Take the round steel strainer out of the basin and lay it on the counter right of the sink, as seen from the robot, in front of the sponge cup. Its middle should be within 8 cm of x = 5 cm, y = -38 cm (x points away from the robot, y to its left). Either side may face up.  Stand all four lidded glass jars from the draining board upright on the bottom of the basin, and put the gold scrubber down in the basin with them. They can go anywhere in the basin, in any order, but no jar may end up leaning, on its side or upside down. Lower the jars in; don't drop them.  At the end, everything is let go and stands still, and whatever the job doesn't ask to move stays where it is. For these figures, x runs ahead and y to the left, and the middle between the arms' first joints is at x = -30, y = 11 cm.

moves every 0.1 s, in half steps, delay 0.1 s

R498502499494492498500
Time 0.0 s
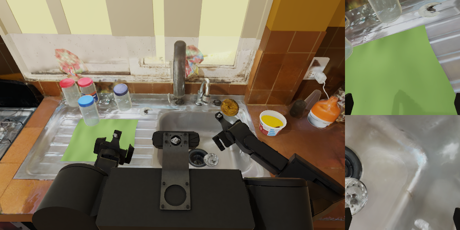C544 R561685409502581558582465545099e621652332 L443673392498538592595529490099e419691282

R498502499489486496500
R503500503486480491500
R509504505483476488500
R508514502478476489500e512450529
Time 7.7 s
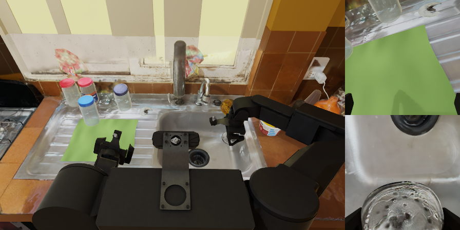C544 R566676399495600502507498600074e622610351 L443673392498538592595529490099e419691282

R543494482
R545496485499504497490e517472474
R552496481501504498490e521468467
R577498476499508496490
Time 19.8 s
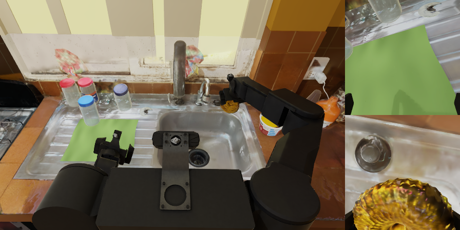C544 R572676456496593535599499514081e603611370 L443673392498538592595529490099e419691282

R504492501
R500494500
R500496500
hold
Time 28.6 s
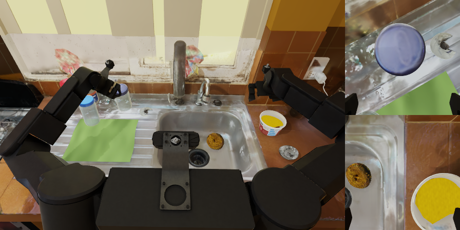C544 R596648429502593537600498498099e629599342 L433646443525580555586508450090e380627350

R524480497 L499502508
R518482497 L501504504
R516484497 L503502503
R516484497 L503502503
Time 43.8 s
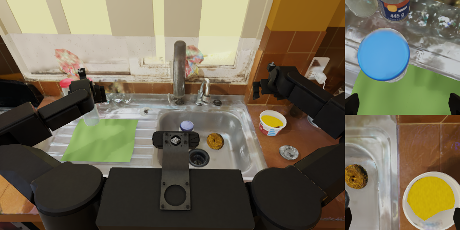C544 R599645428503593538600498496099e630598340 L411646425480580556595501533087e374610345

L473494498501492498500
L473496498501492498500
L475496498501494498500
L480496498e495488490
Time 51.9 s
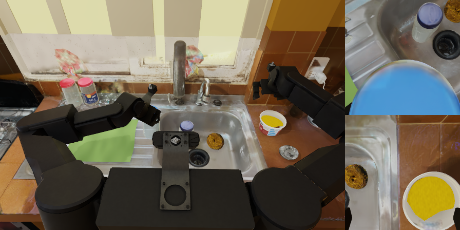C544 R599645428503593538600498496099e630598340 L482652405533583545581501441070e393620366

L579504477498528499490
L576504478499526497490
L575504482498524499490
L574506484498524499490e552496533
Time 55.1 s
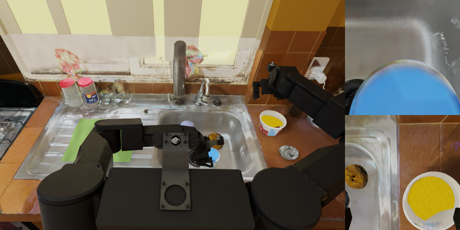C544 R599645428503593538600498496099e630598340 L543699387556583498495501400070e440640381

L511522491
L511524491498502499490e511524491
L512524489
L512516489494500498490
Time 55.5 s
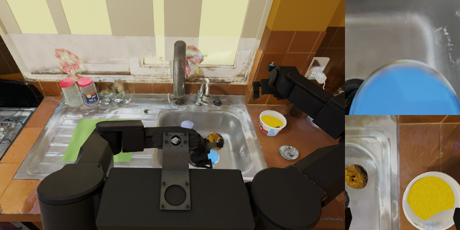C544 R599645428503593538600498496099e630598340 L543702386556583498494502400070e441642380

L511508493
L508508494
L508508494
L508508494
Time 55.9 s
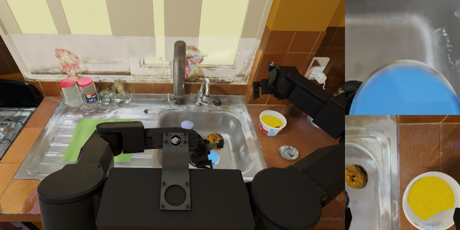C544 R599645428503593538600498496099e630598340 L543702386556583498493501400070e441643380

L506508494
L504508493
L501508496
L499506496
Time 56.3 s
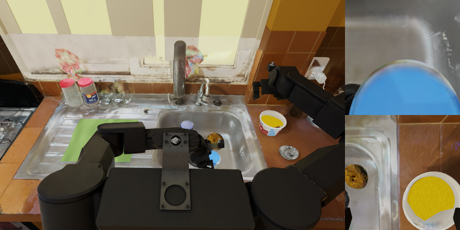C544 R599645428503593538600498496099e630598340 L545702386557582497494501400070e442643380

L499506497
L499504497
L499504497499500502520
L499502497500500500520
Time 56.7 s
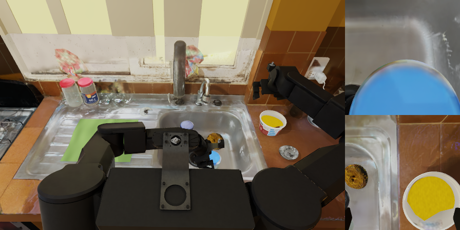C544 R599645428503593538600498496099e630598340 L545702386556582497494500400073e442644379

L501496498500500500515
L501486504
L492456506
L483432507503498499500
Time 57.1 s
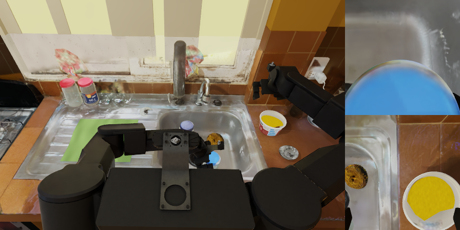C544 R599645428503593538600498496099e630598340 L544704384555584495495497400087e440643379

L464404516506496495500
L443392526508492494500
L433408531508490494500e418470495
L437428526506490494500e424480488
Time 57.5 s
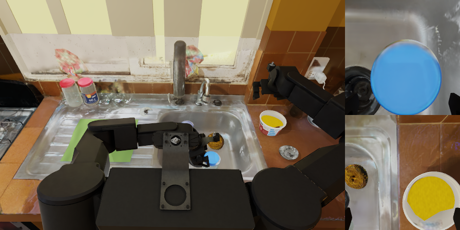C544 R599645428503593538600498496099e630598340 L534690388555584499501498400088e432639379

L464452516504494495500
L458462514503494497500
L446458525505492497500
L429454532505488497500
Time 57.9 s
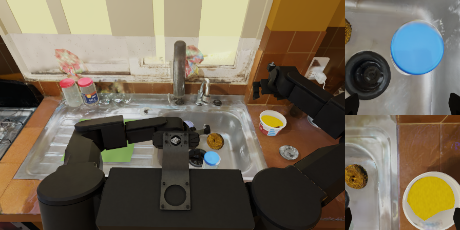C544 R599645428503593538600498496099e630598340 L526685390556583501506497400088e421637377

L425454539507486498500
L433448533508488496500
L436448530508490496500e439482474
L433448533507490498500e440482472
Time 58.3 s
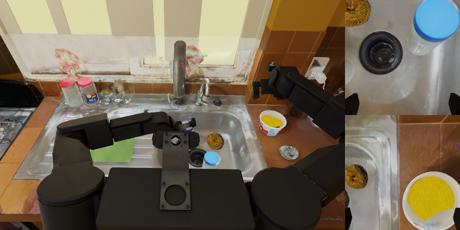C544 R599645428503593538600498496099e630598340 L511680396555583507516498401088e409634373

L433450533506488495500
L433460527505488497500
L432458529507486498500
L434454529507488498500
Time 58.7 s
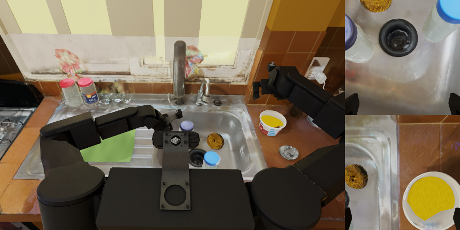C544 R599645428503593538600498496099e630598340 L498676402555583513525498403088e399631367

L432454529507488498500
L431452533507486498500
L431452533507486498496
L433452533509486499500e458482466
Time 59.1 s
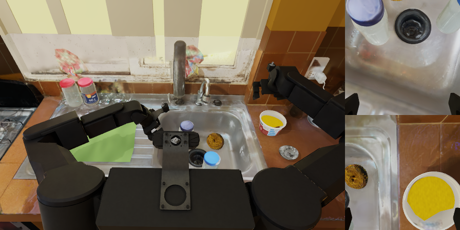C544 R599645428503593538600498496099e630598340 L485672407554583518534498406087e391628362

L432454535509484499500e461484465
L432456535507484498500
L428470528503484499500
L426466535504480499500
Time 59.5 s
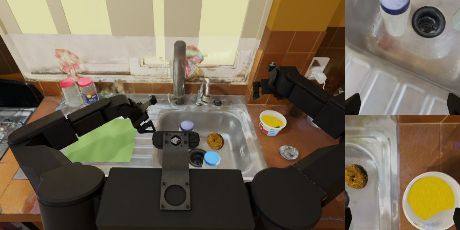C544 R599645428503593538600498496099e630598340 L474667412552582524543499410084e384625356

L423464538506480500500
L425464537506480500500
L425464539504480499500
L425460539506480500500
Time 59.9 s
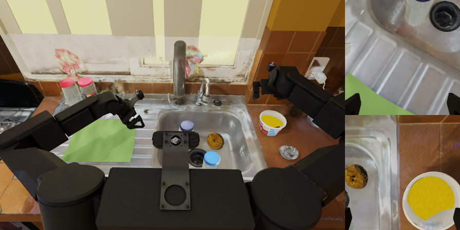C544 R599645428503593538600498496099e630598340 L461665416549582529553498415084e379622350

L422458540508478501500e476490469
L423458538506478500500e478492470
L425466537507476498500
L420476533504476499500
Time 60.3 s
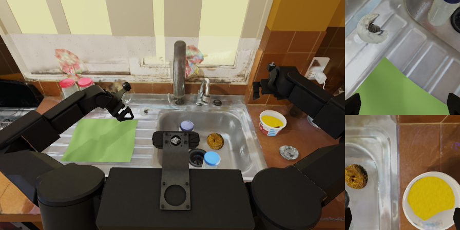C544 R599645428503593538600498496099e630598340 L448660423544581537564500423084e375621346

L423474532504478499500
L422470534504476499500
L421466536504476499500
L425464533506476500500
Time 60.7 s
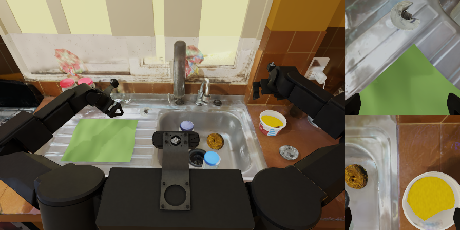C544 R599645428503593538600498496099e630598340 L435659428539582543574499433084e373619342

L421462536506476500500
L421458536506476500500
L423458537507476498500e493496487
L422458534508476501500e493498487
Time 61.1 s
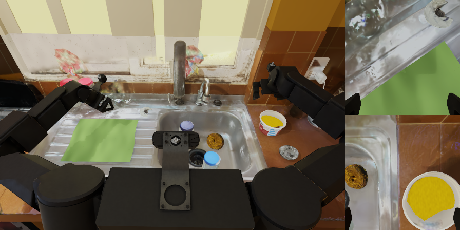C544 R599645428503593538600498496099e630598340 L422656434532581548584499445084e372618340

L420462535508476501500
L424474528504478499500
L419470531504476499500
L414462532504474501500
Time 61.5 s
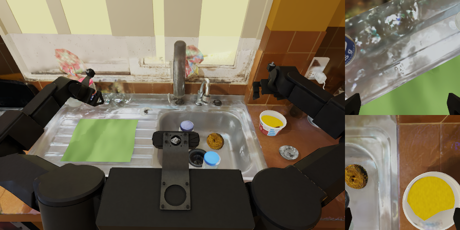C544 R599645428503593538600498496099e630598340 L409655439526581553590499457084e371618340

L418456535506476502500
L421454536508476501500
L422458534508476501500
L428462534506478500500
